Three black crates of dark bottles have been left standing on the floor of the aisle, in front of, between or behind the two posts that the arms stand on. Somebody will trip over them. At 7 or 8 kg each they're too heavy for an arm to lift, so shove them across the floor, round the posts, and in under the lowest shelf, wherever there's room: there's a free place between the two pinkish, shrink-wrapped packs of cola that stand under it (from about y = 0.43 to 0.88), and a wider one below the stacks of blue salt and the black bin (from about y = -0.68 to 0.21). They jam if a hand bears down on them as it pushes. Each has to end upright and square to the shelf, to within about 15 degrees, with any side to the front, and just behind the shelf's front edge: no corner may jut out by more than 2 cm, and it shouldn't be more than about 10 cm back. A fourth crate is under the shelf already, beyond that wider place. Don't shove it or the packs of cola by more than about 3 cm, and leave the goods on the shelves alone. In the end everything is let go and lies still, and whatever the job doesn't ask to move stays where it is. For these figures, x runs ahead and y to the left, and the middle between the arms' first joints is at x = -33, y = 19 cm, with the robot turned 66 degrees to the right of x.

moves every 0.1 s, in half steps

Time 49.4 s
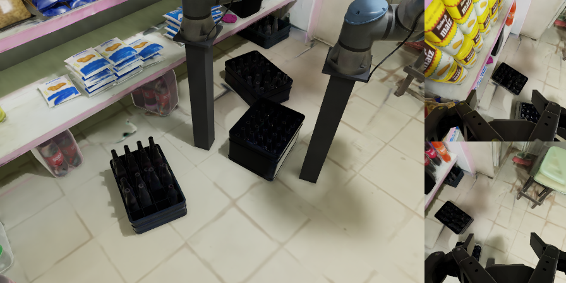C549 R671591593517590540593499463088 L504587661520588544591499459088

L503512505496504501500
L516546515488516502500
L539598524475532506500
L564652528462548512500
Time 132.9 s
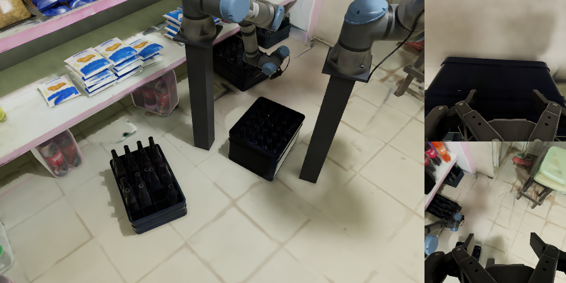C549 R671591593517590540593499463088 L567848699464584540426500432088

L489490517
L487486520502496500500
L482484526
L500500500500500500500
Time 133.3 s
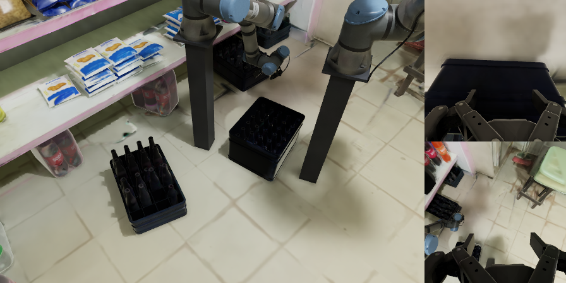C549 R671591593517590540593499463088 L567847699464584540426500433088

L500500500
L514508486
L507506491
L503506492
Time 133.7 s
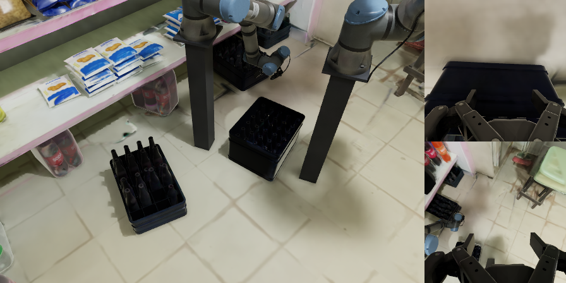C549 R671591593517590540593499463088 L568848698464584540426500433088

L495498503
L491496509502498502500
L488492514
L491490519
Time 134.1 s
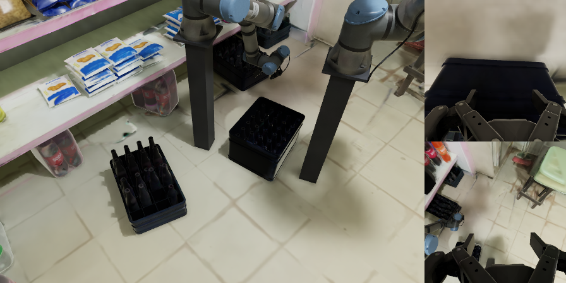C549 R671591593517590540593499463088 L567847699463584540426500432088

L488492514
L491490517
L489488519500496500500
L486486524
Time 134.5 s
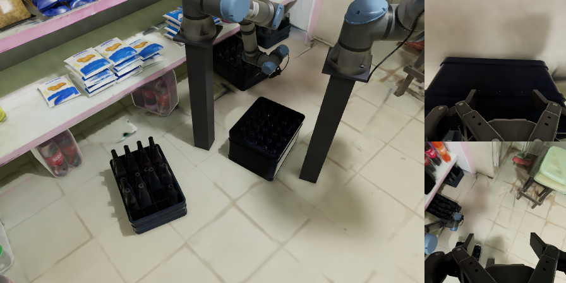C549 R671591593517590540593499463088 L566847699463584539426499432088

L486486524
L500500500500500500500
L500500500
L511506481
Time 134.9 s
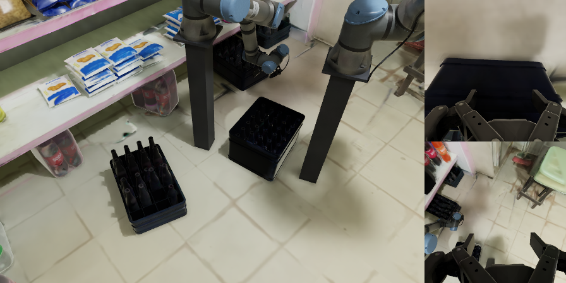C549 R671591593517590540593499463088 L567847699463585538427499432088

L508506487
L509514495502500500500
L510524504504502501500
L512526504
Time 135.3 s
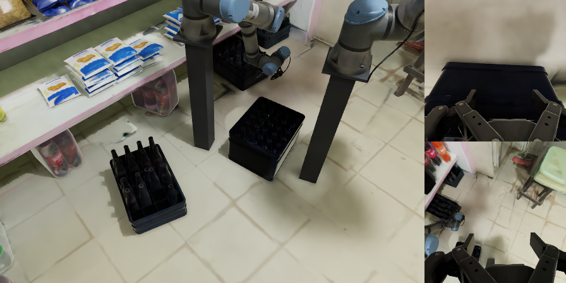C549 R671591593517590540593499463088 L569849699463584540427500432088

L501514506
L493500509
L488492512
L491490517500498500500
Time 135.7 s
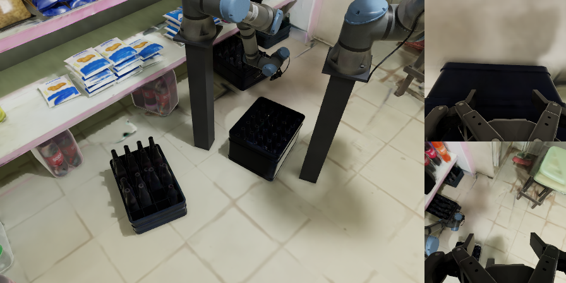C549 R671591593517590540593499463088 L567850700463584540426500432088

L491488517
L491490517500496500500
L491488517
L491488521
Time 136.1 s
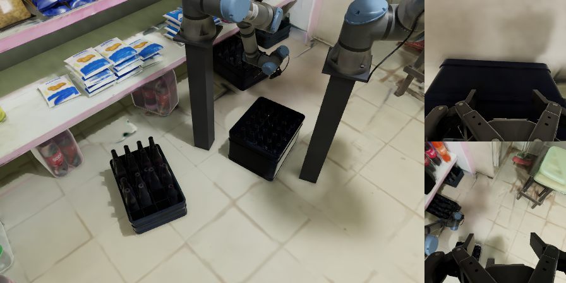C549 R671591593517590540593499463088 L567849701462584539427499432088

L491488521
L488488524
L500500500500500500500
L500500500
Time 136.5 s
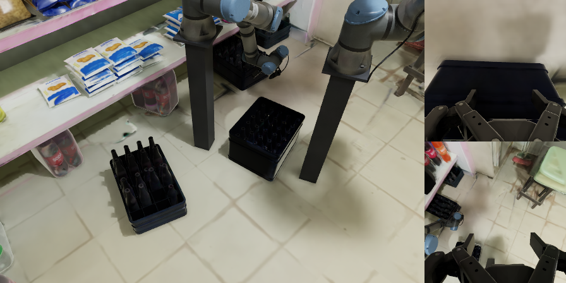C549 R671591593517590540593499463088 L566849700462584538427498432088

L509504493
L505502495
L505504495
hold
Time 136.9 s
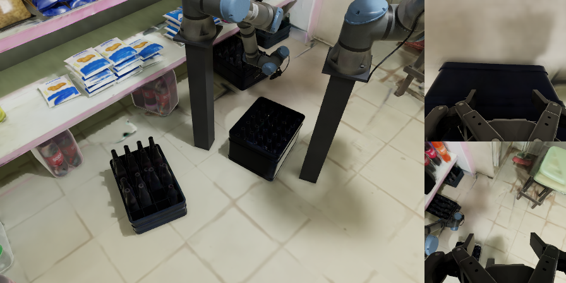C549 R671591593517590540593499463088 L567850700462584539427499432088

L497496506
L491494509502498500500
L488492514
L491490519
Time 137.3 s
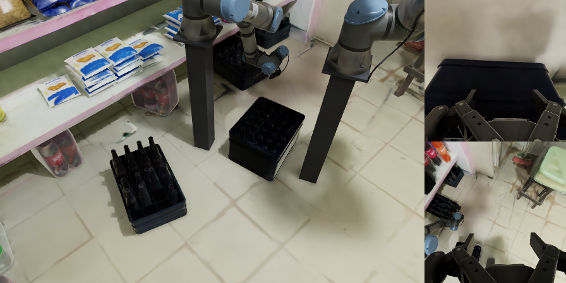C549 R671591593517590540593499463088 L566849701462584539427499431088

L491490519502498498500
L489486521
L486484526
L483482532502496500500
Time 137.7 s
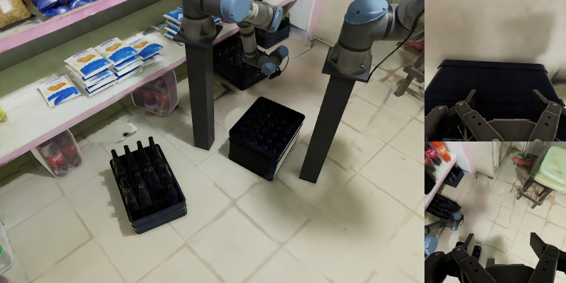C549 R671591593517590540593499463088 L566849700462584539427499431088

L500500500500500500500
L500500500
L513508484
L508506489
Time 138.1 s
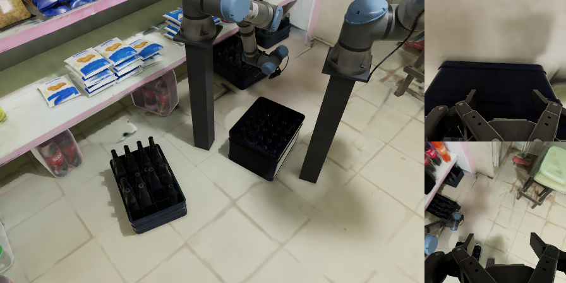C549 R671591593517590540593499463088 L566849700463584539427499431088

L503504492
L495498503
L490494511
L491490517502498500500
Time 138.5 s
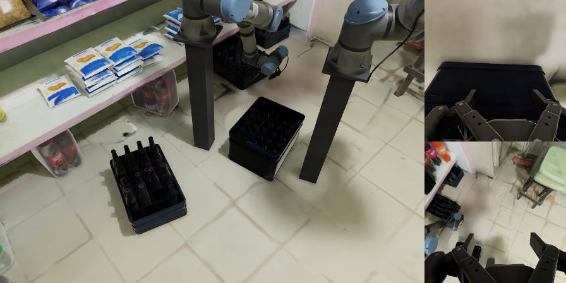C549 R671591593517590540593499463088 L565849700462584539427499431088

L491488517
L491490517
L489490519
L489488521500498500500
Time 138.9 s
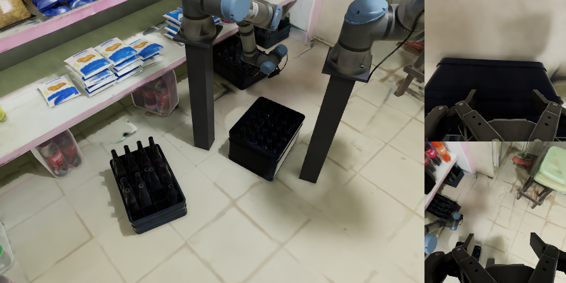C549 R671591593517590540593499463088 L564848701462584539428499431088

L500500500500500500500
L500500500
L507504495
L504504499
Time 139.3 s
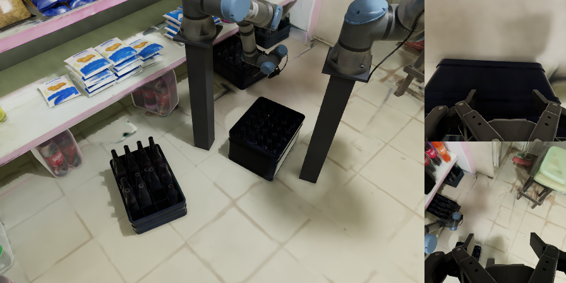C549 R671591593517590540593499463088 L564848701462584539427499431088

L503504494
L497498504
L493494509502498500500
L490490515
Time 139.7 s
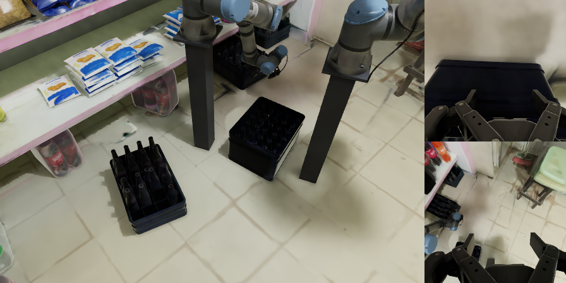C549 R671591593517590540593499463088 L564848701462584539428499431088

L489488519
L491490517500498500500
L489488521
L486484526
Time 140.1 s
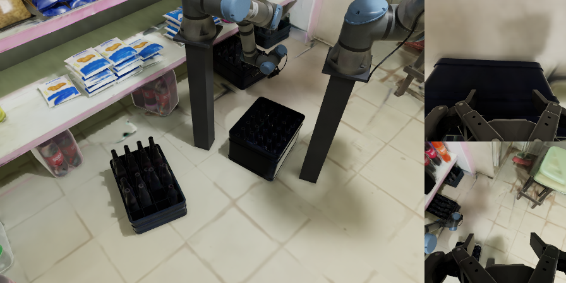C549 R671591593517590540593499463088 L563848701462584538428499431088

L500500500500500500500
L500500500
L506502501
hold
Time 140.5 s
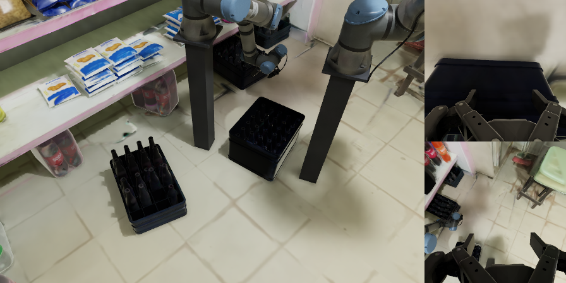C549 R671591593517590540593499463088 L563848701462584539428499431088

L503504492
hold
L508508503
L516512513502500498500
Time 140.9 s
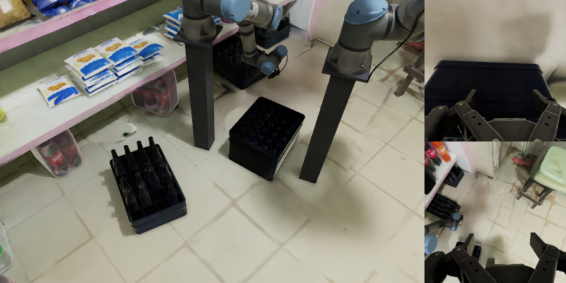C549 R671591593517590540593499463088 L564849701462584539428499431088

L520518515
L506510511
L498500512
L488492512
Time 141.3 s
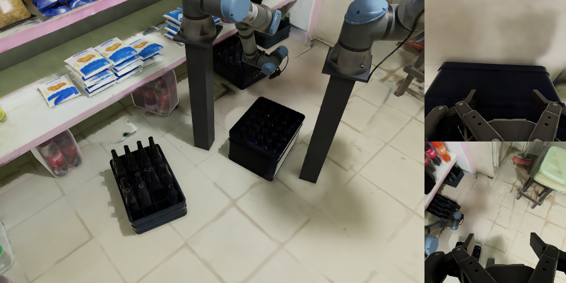C549 R671591593517590540593499463088 L565850703462584539428500431088

L491488517500498500500
L491488517
L489488519
L486486524502496500500
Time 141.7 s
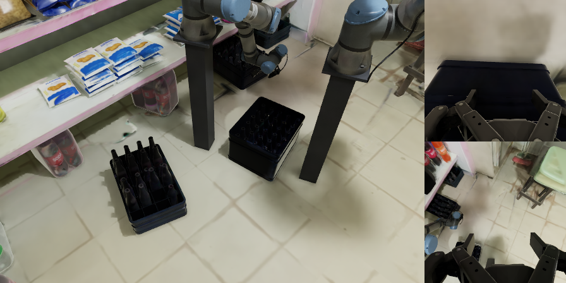C549 R671591593517590540593499463088 L565850703463585538427499431088

L483482530504494501500
L500500500500500500500
L500500500
L514510476
